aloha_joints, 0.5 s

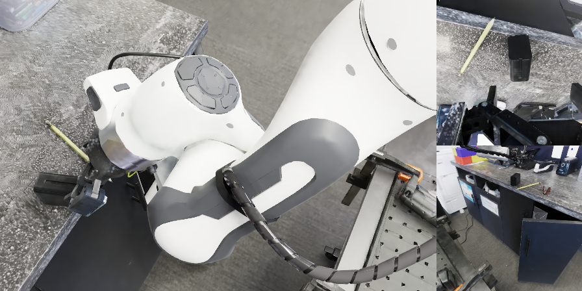R joints 9 40 8 -107 9 185 -17, 745 204 128, 55 21 -81, -34 94 2, 84. Camera 405 378 798, 24 -42 -88, -87 -49 0
[0.161, 0.697, 0.131, -1.873, 0.164, 3.224, -0.294, 1.00]

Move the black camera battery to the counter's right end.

[0.160, 0.775, 0.137, -1.803, 0.145, 3.267, -0.312, 1.00]
